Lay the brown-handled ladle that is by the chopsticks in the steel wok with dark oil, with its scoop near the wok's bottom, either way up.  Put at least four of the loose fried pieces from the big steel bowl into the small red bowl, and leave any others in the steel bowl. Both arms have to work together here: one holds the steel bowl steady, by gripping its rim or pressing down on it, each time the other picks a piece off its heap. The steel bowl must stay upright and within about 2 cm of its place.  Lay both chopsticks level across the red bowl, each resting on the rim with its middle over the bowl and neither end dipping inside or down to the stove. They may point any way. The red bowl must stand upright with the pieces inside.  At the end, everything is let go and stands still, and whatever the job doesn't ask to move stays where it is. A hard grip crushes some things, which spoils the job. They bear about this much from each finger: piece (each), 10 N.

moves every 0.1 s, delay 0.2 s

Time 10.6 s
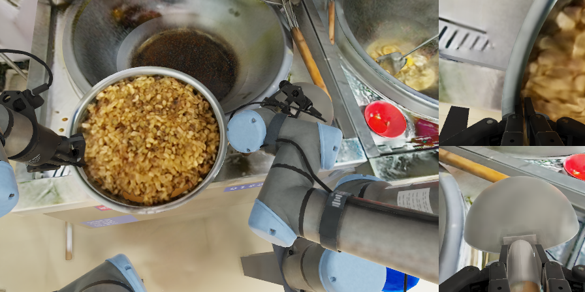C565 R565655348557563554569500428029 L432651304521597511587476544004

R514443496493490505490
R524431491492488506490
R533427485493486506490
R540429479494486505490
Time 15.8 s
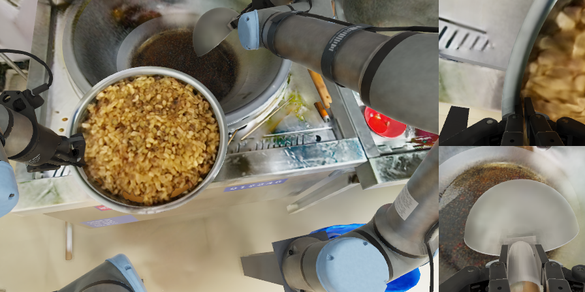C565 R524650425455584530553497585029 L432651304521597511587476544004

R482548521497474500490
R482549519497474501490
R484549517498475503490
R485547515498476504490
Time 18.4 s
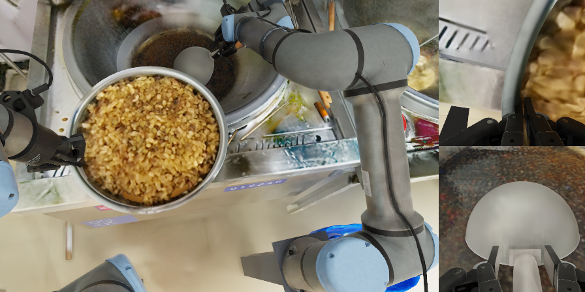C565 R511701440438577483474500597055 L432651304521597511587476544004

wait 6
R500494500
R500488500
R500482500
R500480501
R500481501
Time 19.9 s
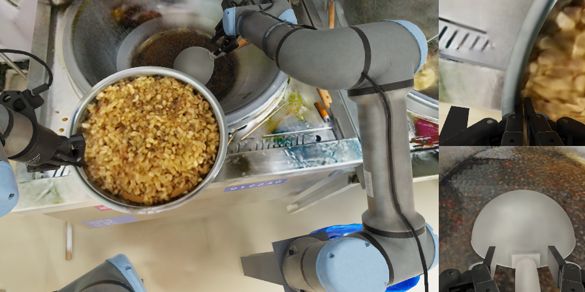C565 R511694440439577483474501597055 L432651304521597511587476544004

R500491501500500500479
R499495501500500500495
R499496502
R500498501
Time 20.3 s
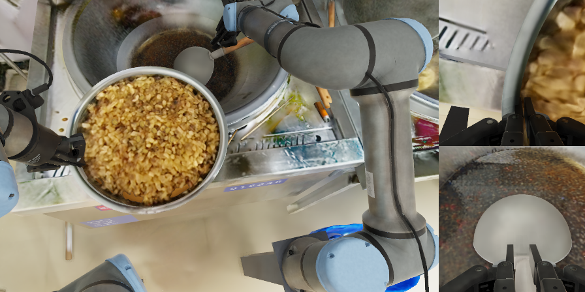C565 R511690440439577483474501597018 L432651304521597511587476544004

R500498501
hold
hold
hold
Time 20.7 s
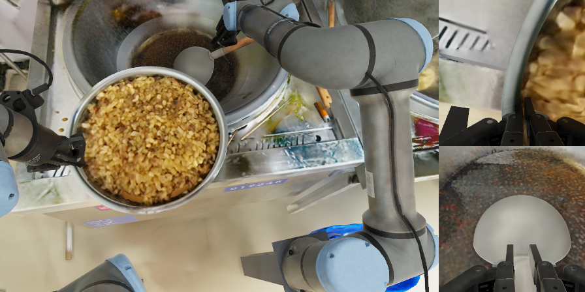C565 R511690440439577483475501597018 L432651304521597511587476544004

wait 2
R499495499500501499500
R496486495499502496500
R492472488497505492500
R488459479495508488500
R488447472495511485500
R489439466496513483500
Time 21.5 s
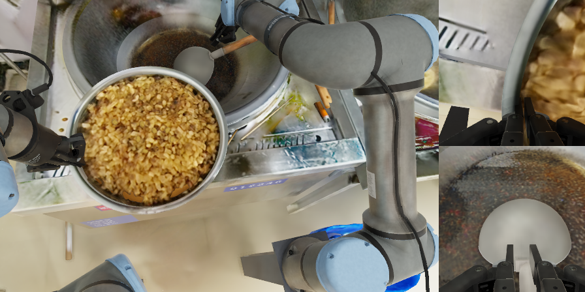C565 R509681436445582484480505598018 L432651304521597511587476544004

R492433461497516482500
R495431456498518481500
R500432453500519482500
R504435453502518483500
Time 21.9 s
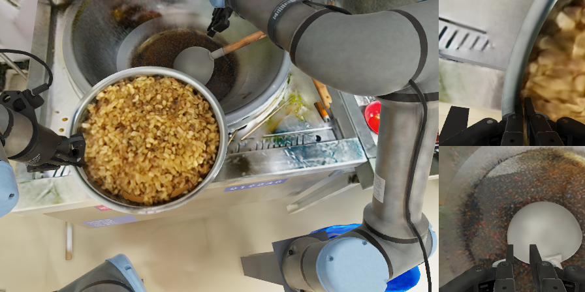C565 R506657423462592490502512599018 L432651304521597511587476544004

R509440455503518486500
R511448459504517488500
R511458465504515490500
R509469473504511493500
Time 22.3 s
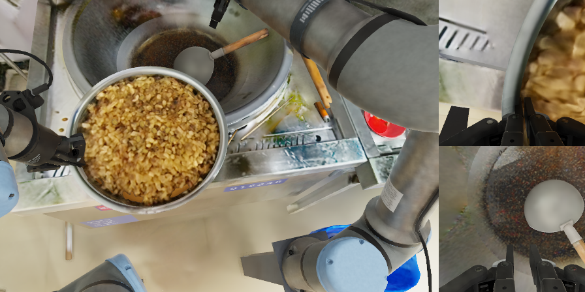C565 R509635406479598500527506596018 L432651304521597511587476544004

R506481483502506496500
R503493492501503498500
R500499498
hold
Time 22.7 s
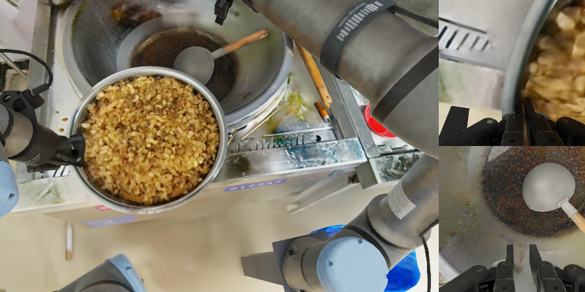C565 R512626399486599505537500593018 L432651304521597511587476544004

hold
hold
R497501497
R490501490499502500500
R480502480498504499500
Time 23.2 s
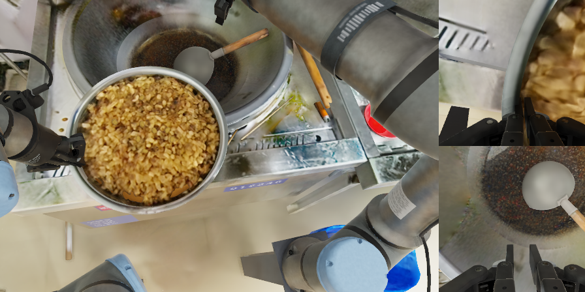C565 R511626399486599506537500593018 L432651304521597511587476544004

R471503469498506499500
R464505459498508498500
R460506451498510498500
R457507444498512497500
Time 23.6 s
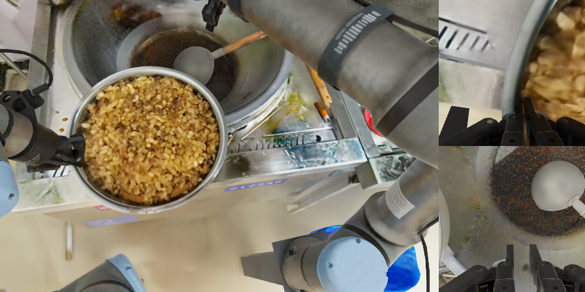C565 R502627389488599504543501590018 L432651304521597511587476544004

R458507438498512497500
R460508434499513497500
R464508432499513497500
R468509432500513497500
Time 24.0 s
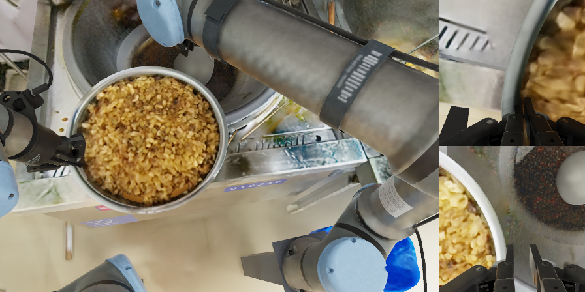C565 R487630367492600503557502582018 L432651304521597511587476544004

R474509435500513497500
R479509438500512497500
R484508444501511498500
R488508451501509498500
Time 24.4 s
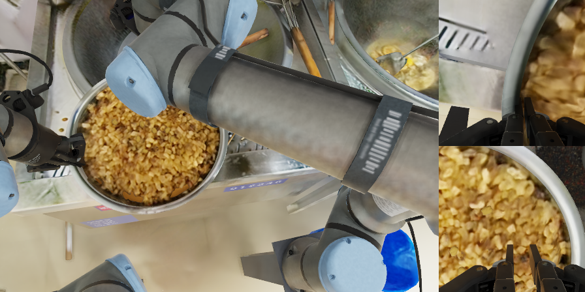C565 R476633342497600504570499571018 L432651304521597511587476544004

R492507460501508499500
R494506470501506499500
R497504482501504499500
R499502493
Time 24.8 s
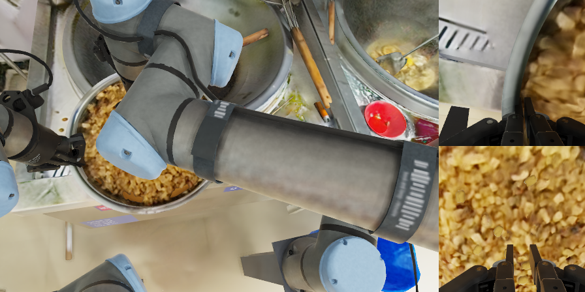C565 R473635326499600506577497564018 L432651304521597511587476544004

hold
hold
hold
hold
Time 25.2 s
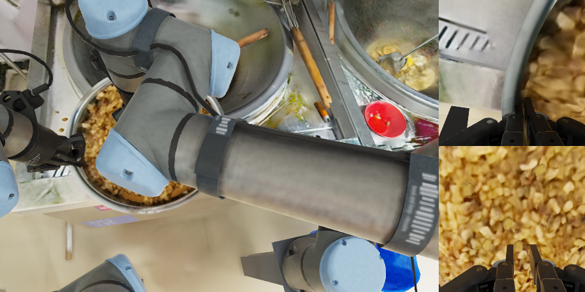C565 R473636325500600506578496562018 L432651304521597511587476544004

R500506499500502500500
R500512499500505500500
R500517499500506501500
R500515500500505500500
R500514500
R499514501
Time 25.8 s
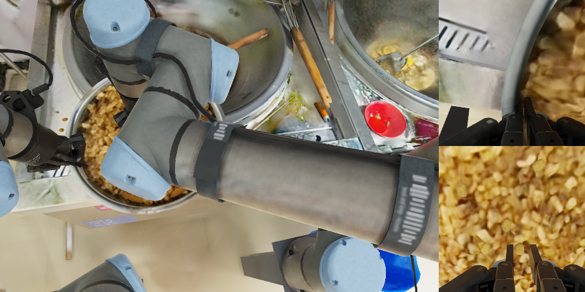C565 R473640324499600506582497558018 L432651304521597511587476544004

R499512500
R499508500
R500505500
R500504500
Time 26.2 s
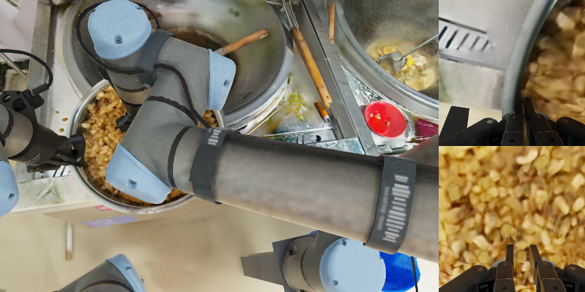C565 R473644325500600506582497557018 L432651304521597511587476544004

R500502500
R500501501500500500493
R500501501500500500493
R500501501500500500493
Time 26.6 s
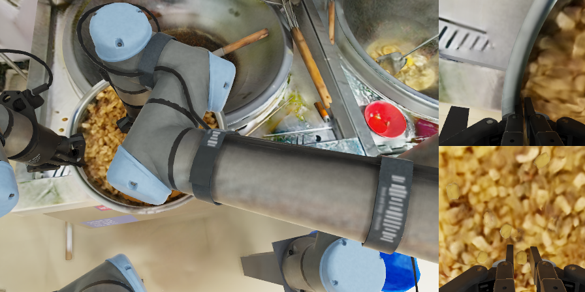C565 R473645324500600506582497557018 L432651304521597511587476544004

hold
hold
hold
R500494500
